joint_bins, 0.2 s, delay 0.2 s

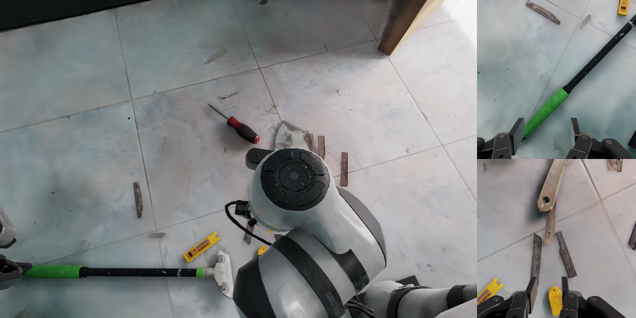R joints 2 -30 47 -168 30 145 46, 262 -98 115, 9 -4 -99, -44 -90 0, 32. L joints -15 -41 30 -164 19 124 60, 311 362 195, 0 -7 -100, -89 -45 3, 58. Camera 148 -5 755, 38 -10 -92, -28 -96 -1

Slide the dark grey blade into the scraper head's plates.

109 152 148 131 114 147 145 90 123 137 135 126 133 135 145 166
